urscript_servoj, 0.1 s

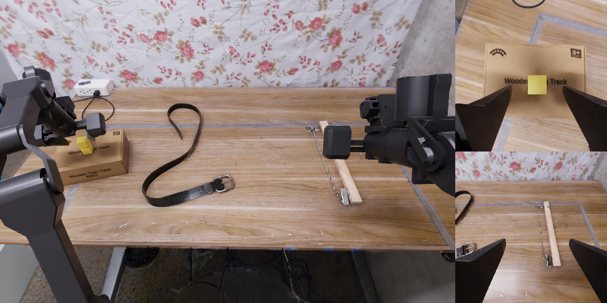R joints 2 66 64 -38 2 2, 342 -241 258, 77 0 -64, -1 -100 -2, 86. L joints 26 129 121 -59 5 9, 484 469 124, 38 10 -92, 27 -96 1, 70. Camera -45 27 636, 68 1 -73, 1 -100 -1
servoj([0.0398, 1.1435, 1.1245, -0.6719, 0.0284, 0.0432]) # right
rq_move(1) # right
servoj([0.4515, 2.2570, 2.1200, -1.0333, 0.0805, 0.1626]) # left
rq_move(47) # left

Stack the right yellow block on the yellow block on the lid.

rq_move(0) # right
servoj([0.4546, 2.2388, 2.1477, -1.0777, 0.0816, 0.1653]) # left
rq_move(0) # left
